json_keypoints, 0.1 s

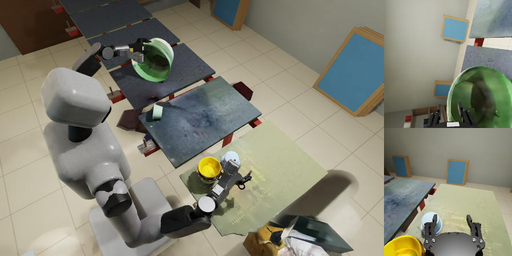R 466 -316 150, 93 25 -28, 26 -97 -1, 70. L 487 513 249, 94 15 -31, -28 -18 -94, 40. Camera 64 -540 992, 33 49 -81, 83 -56 1
{"right": {"points": [354.9, -346.2, 183.7, 454.2, -272.2, 150.3, 477.8, -359.4, 149.5]}, "left": {"points": [374.6, 494.8, 285.5, 479.0, 507.3, 220.3, 495.8, 518.2, 277.3]}}

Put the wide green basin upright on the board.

{"left": {"points": [380.6, 503.1, 283.9, 485.3, 517.0, 221.3, 500.6, 525.1, 270.2]}}
